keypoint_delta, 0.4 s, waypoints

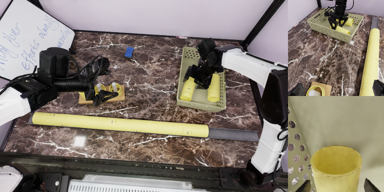R 242 684 421, -22 97 10, 90 24 -37, 70. L -106 504 308, 83 47 29, 33 -1 -94, 91. Camera 724, 2 89 46, 100 -2 0

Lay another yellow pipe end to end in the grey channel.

R496511495496499499505500497 L500500500501500496499500504
